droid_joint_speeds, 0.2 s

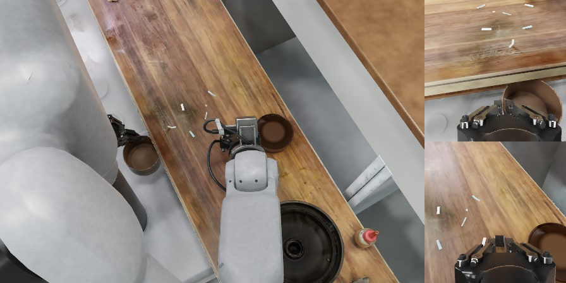R joints -37 53 -46 89 27 -21 -10, 349 38 16, 24 62 -75, 93 -36 0, 15. L joints 110 -72 -6 -95 -10 0 -19, 126 147 -50, 63 -9 -77, -15 -99 -1, 5. Camera 106 -327 995, 17 34 -93, 90 -44 0

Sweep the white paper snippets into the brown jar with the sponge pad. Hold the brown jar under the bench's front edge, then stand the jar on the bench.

[-0.01, 0.00, 0.00, 0.01, -0.01, 0.00, 0.01, 0.90, -0.08, 0.05, 0.06, -0.01, -0.06, 0.05, -0.05, 1.00]
